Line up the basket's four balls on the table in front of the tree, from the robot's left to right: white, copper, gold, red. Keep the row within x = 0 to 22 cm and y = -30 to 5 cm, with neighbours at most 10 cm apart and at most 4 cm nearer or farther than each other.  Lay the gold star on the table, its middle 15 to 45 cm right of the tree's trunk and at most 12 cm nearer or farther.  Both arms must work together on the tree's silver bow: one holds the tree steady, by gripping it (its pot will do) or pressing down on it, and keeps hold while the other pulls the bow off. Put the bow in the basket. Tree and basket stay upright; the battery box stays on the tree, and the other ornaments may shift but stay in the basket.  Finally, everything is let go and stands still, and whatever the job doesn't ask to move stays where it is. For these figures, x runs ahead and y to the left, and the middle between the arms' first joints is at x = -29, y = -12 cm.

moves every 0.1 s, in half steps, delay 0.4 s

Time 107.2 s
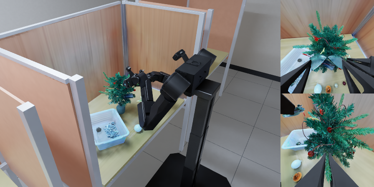C534 R488729616410538478477500597008e606727616 L475707592441558556566494575080e508729506

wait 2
R499498497500500500514 L493502468
R499498497500500500513 L488502437
R499496497499500502530 L474526404
R498492499501500503521 L467546396
R528478506501500503519 L459580404493506497500
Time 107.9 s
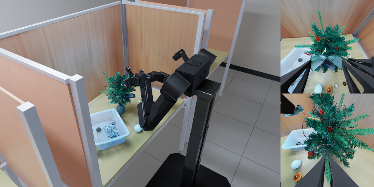C534 R489729616410539479477500597010e606728616 L474707590440557556565494576080e508729501

R559466515501500503510 L453596421487512494500
R581458520503500504514 L444604430481516493500
R581456520504500502510 L444620432473520487500e484468406
R561458511503498504509 L439624423468520487500e480460416
R544464505505498504505 L441622419471518486500
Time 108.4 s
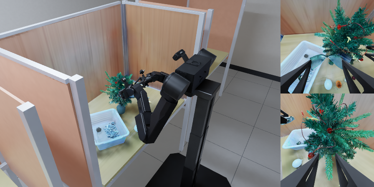C534 R494728617410539479478502597047e610727616 L466720568445559559570494571080e507729475

R522478499 L439620409470518488500
R509484495 L443620405469520486500
R501488494 L444620403469520486500
R501488494 L446618408471518486500
R501488494 L453616431473518487500
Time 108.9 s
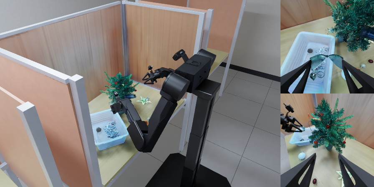C534 R507722622410539480478501598060e623725618 L455746552465574557585500552080e501719454

R501488494 L457612451475516486500
R502492496 L468596478485508491500
R501496498 L476584495491498496500
L493562514
L504546529498502495500
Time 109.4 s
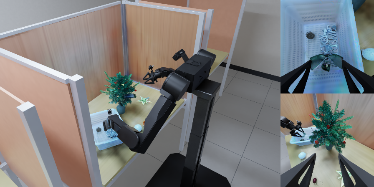C534 R507721621410539479478501598060e624724619 L447774534485588545595500531080e494711448

L498526523
L489516515
L494510513
L501506516
L502502519
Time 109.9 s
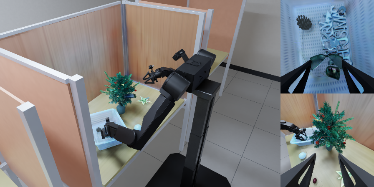C534 R508721621410539479478500597060e624724619 L444788532486591540595500531080e491711454

L502500519
L502500519
L502500519
L500500515
L499500506
hold
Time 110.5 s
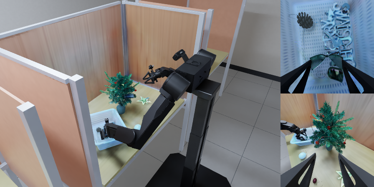C534 R508721621410539479478500597060e624724619 L443789531486591540595500532080e490711455

hold
hold
L500500500500500500521
L498500499500500500521
L499500502500500500513
hold
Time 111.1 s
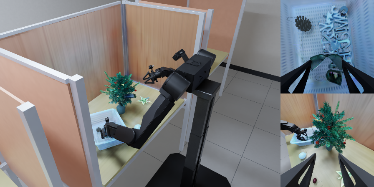C534 R508721621410539479478500597060e624724619 L443789533487591540595500531080e490712457

hold
hold
hold
L501470498
L503442495
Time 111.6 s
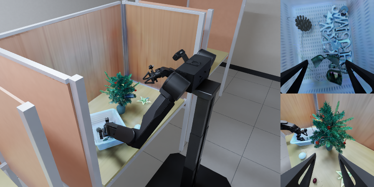C534 R508721621410539479478500597060e624724619 L443789533487591540595500531099e490711456

L502430501505502503500
L493438488505502504500
L498474477
L504492482
L508500488
L506500487
L506500487
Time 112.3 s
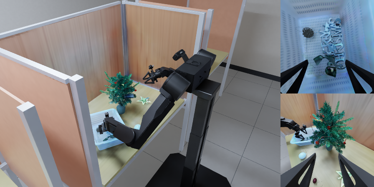C534 R508721621410539479478500597060e624724619 L443778535488590542595499530099e489710454

L506500487
L503500488
L497498492
L497496496
hold
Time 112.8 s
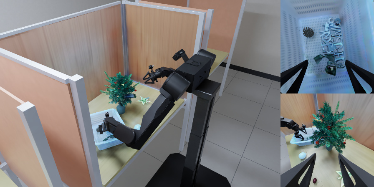C534 R508721621410539479478500597060e624724619 L444778535488590542596499530099e490709453

hold
hold
hold
L481498522499494506500
L462494544499486513500
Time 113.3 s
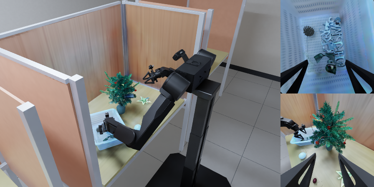C534 R508721621410539479478500597060e624724619 L444777534488590542595499530099e490709453

L446490572501484516500
L438482604505484518500
L437492596503484517500
L444506578502486514500
L451526559498488508500
L456530552497492505500
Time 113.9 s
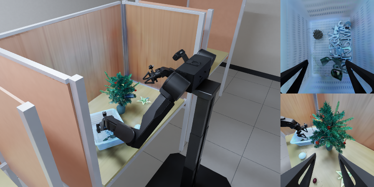C534 R508721621410539479478500597060e624724619 L433776541472588537590511542099e488711460

L456530548497492505500
L457530544497492505500
L464526525496494503500
L469518510
L469508495
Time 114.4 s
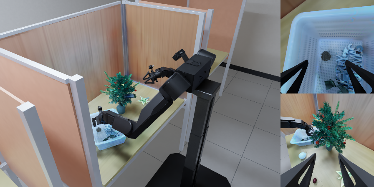C534 R508721621410539479478500597060e624724619 L420779555459584536584519550099e484712478

L471502491
L475498497
L472498494
L471498491
L471498491
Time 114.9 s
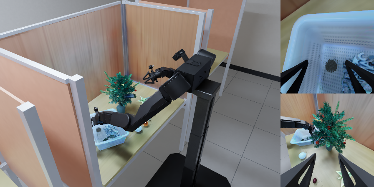C534 R508721621410539479478500597060e624724619 L413783556457584534582520553099e480709487

L480498495
L488496501
L497496507
L497496507
L496496509
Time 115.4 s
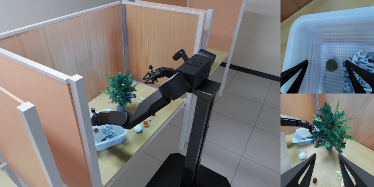C534 R508721621410539479478500597060e624724619 L408783554457584534582520553099e478707488

L498496510
L497496507
L500498509
L501500507
L502500505
hold
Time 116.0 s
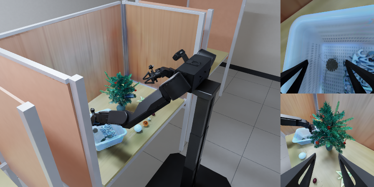C534 R508721621410539479478500597060e624724619 L408782553457584534582521553099e478706489

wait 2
L514482507
L531464510
L549430509507504503500
L556422480
L546410458505502504500
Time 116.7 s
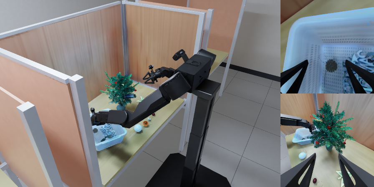C534 R508721621410539479478500597060e624724619 L408782554457585530582522553099e479707487

L545400466505502504500
L545408484506504505500
L545422488506506505500
L537446482
L526460477
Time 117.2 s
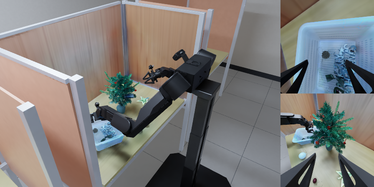C534 R508721621410539479478500597060e624724619 L420764552458585530582522553099e483711474

L515480483
L509492486
L504500486
L505502485
L505502485
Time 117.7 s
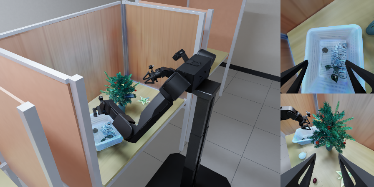C534 R508721621410539479478500597060e624724619 L427752551457583534583522551099e485711465

L505502485
L501502487
L498498495
hold
hold
hold
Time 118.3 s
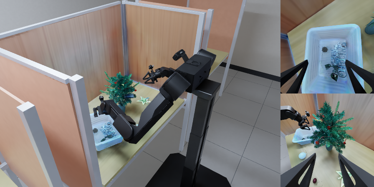C534 R508721621410539479478500597060e624724619 L428752549457584534583522551099e486711464

hold
hold
hold
hold
hold
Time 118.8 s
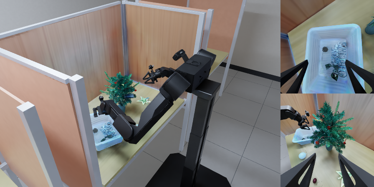C534 R508721621410539479478500597060e624724619 L428752549457584534583522551100e486711463

hold
hold
hold
hold
hold
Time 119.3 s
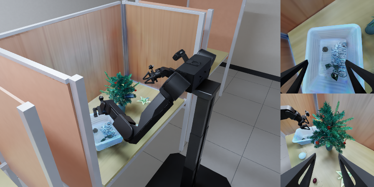C534 R508721621410539479478500597060e624724619 L428752549457584534583522551099e486711463

hold
hold
hold
hold
hold
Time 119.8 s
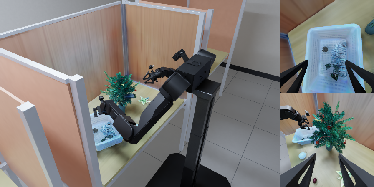C534 R508721621410539479478500597060e624724619 L428752549457584534583522551099e486711463

done
